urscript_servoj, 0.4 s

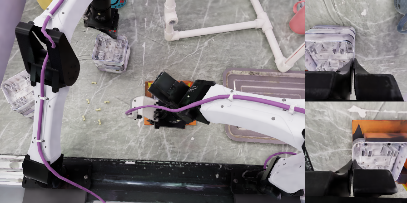R joints 56 98 56 -31 -12 -33, 169 -26 32, 0 37 -93, 100 2 0, 2. L joints -16 145 140 -88 -12 -101, 462 169 75, 2 20 -98, 100 -10 0, 2. Camera -2 7 706, 34 3 -94, 3 -100 -2
servoj([0.9782, 1.7103, 0.9816, -0.5378, -0.2116, -0.5814]) # right
rq_move(248) # right
servoj([-0.2813, 2.5310, 2.4436, -1.5354, -0.2013, -1.7609]) # left
rq_move(248) # left

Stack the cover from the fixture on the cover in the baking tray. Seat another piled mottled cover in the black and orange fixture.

servoj([1.0072, 1.7024, 1.0561, -0.6401, -0.1781, -0.5610]) # right
rq_move(255) # right
servoj([-0.2884, 2.5099, 2.4720, -1.5811, -0.2020, -1.7510]) # left
rq_move(255) # left
